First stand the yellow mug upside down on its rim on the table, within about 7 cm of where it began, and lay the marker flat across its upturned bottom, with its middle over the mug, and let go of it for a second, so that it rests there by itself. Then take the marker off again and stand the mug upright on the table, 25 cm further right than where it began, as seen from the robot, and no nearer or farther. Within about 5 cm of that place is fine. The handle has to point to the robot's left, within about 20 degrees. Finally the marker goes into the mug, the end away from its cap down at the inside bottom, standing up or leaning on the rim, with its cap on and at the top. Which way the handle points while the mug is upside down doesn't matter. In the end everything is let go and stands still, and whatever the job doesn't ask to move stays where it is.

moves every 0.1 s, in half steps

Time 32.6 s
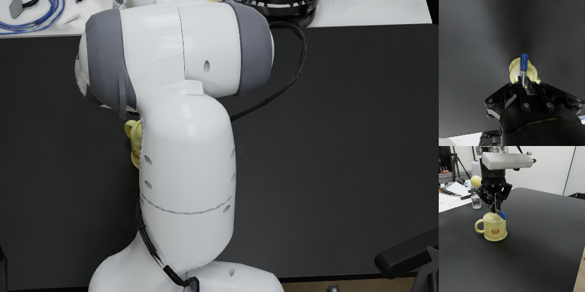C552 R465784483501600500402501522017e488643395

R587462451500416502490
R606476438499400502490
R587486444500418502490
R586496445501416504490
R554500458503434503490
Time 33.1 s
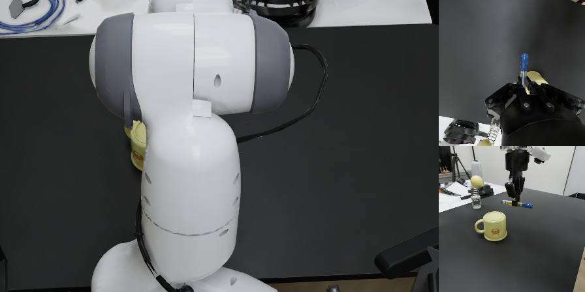C552 R485780473502600497406501465017e493638386

R568516457505426505490
R583530453505420505490
R599550450507420504490
R607566450507424504490
R606576452507430504490
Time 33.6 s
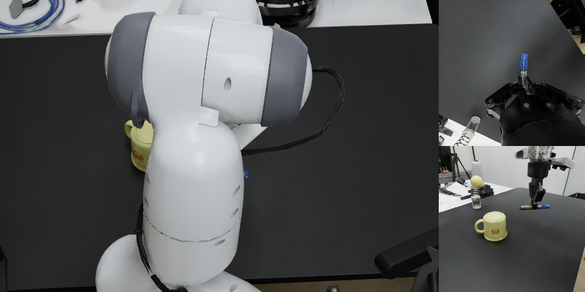C552 R503787462501600497434498425017e498638384

R605584457507432504490
R591586466507440504490
R578584475507448503490
R553574491507462503490
R531566503507474503490
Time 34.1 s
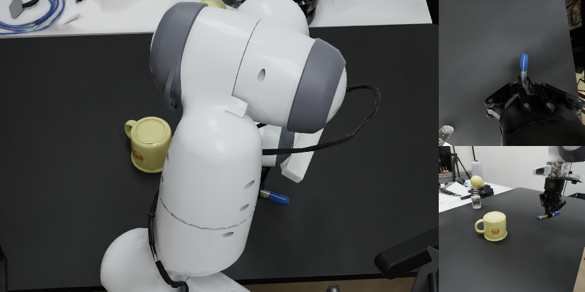C552 R519799453501600497460497408017e508641388

R513554513507484503490
R505544521508492500490
R504534526508494500490
R504528526508496500490
R504520526506498501490
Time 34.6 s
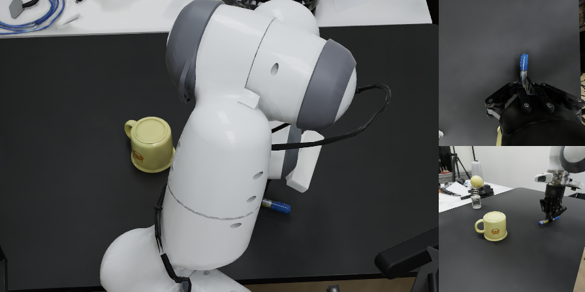C552 R520806452500600497466497406017e512645393

R504514524506498499490
R506512523506498499490
R506510523506498499490
R503510522506498499530
R502510518506500499530
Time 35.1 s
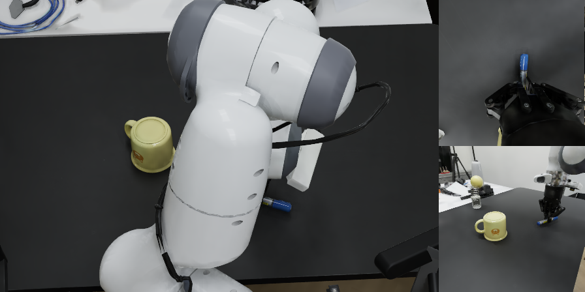C552 R520807454500600499466499406022e512646394

R501508512504500499530
R499506506502500500520
R500502502500502500511
hold
hold
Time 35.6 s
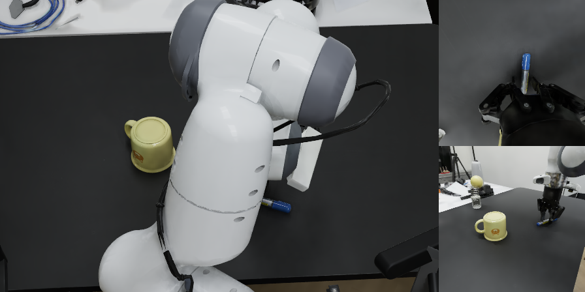C552 R521808455500600500467500406047e512647396

hold
hold
hold
hold
hold
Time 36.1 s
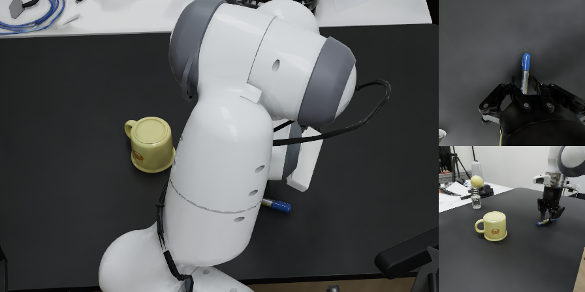C552 R521808455500600500466500406047e512647395

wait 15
R500488498
R500478500
R497454503499508502500
R493434506495516505500
R480418513489540513500
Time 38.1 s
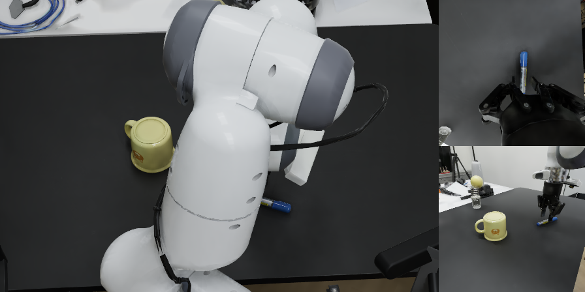C552 R519802455499600497461497408047e510644391

R470408521482560519500
R457412535475584526540
R446420548471602532540
R439430556467614535539
R437438562464620537529
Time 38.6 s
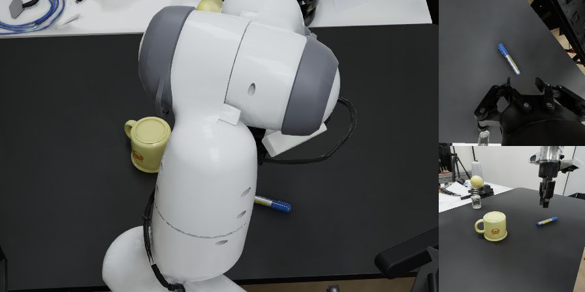C552 R511786459478597486419474447074e505639385

R435442565464624539519
R436444569465624541509
R436452569460624540500
R436458569454622540500
R432472568443616538500
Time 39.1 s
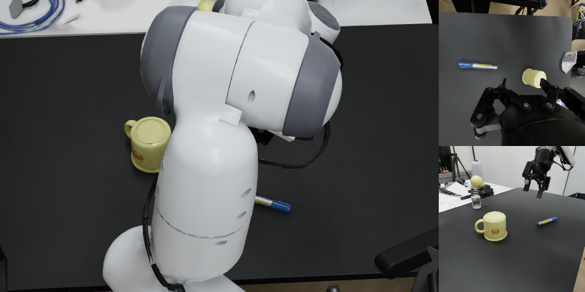C552 R499775466450586491414453519089e506639384

R428486569434610540500
R423504572422602543500
R417518575414596545500
R420532577410592546500
R423542576410588546500
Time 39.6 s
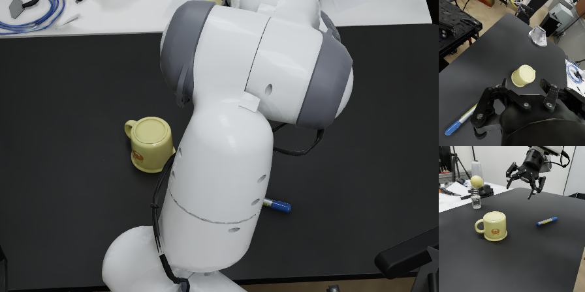C552 R482771475425566494466469589089e511645392

R438552568423574541500
R453556561437562536500
R473552550458542524500
R487548540473528517500
R498534533486518510500
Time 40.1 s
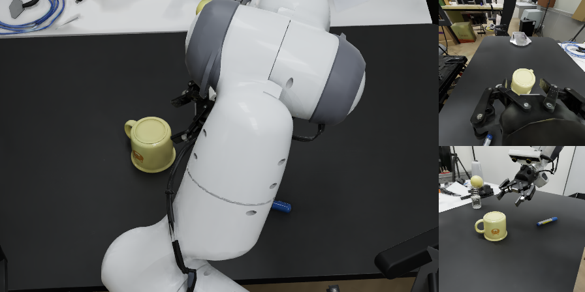C552 R473778480415552498497498600089e517653402

R503524528493512506500
R504518526497510505500
R506516523499508504500
R505516521499508504500
R505518521499506502500
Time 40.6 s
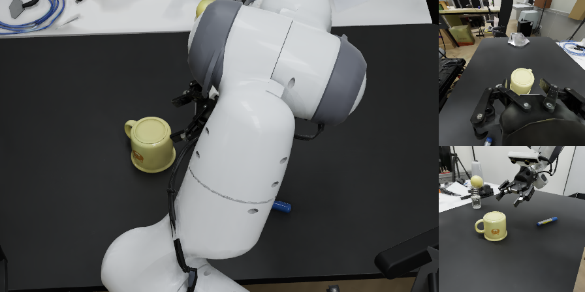C552 R473779482414551500500499600089e517655403

R504516518499506502500
R501514512
R500510508
R501504504
hold
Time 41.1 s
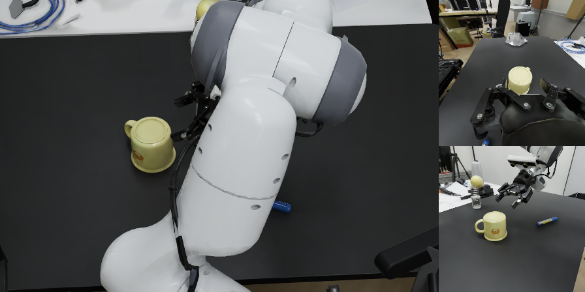C552 R474781484413550502502500600089e518657405

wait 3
R499498496
R499498496
R499498496
R499498496
R501498496
R501498496
R501498496
R501498496
R499500496
hold
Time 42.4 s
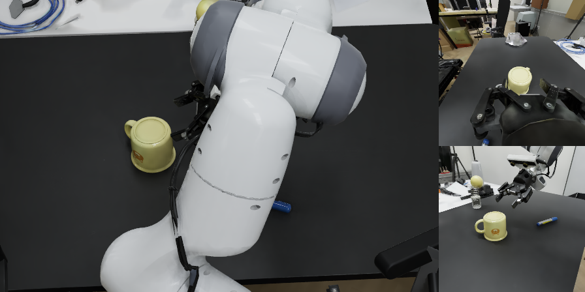C552 R474780484413550502502500600089e518657405

hold
hold
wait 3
R500510502501500506500
R500518502500500510500
R500540502502500524500
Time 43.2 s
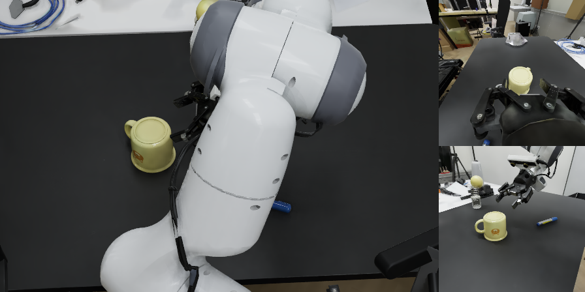C552 R473781483413549502502500600089e519658405

R502562501501500539500
R501574504501498547500
R502582510502500553500
R496568517502500545500
R491552521502500534500
